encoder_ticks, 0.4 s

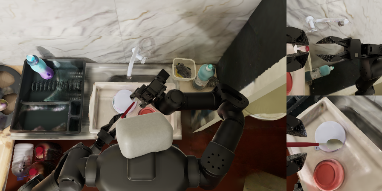R joints -70 -35 76 -135 -166 -43 -80, 326 40 197, 3 35 -94, -61 -74 -29, 36. L joints 36 47 -22 -106 -7 -52 15, 258 106 171, 71 -66 24, -60 -74 -30, 14. Camera 28 -10 1215, 31 1 -95, 1 -100 -1
1251,1655,2914,515,156,1560,1134,36,2459,2579,1795,841,1973,1457,2213,14

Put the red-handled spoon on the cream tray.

1256,1657,2926,529,157,1570,1149,36,2459,2578,1795,841,1972,1457,2213,0
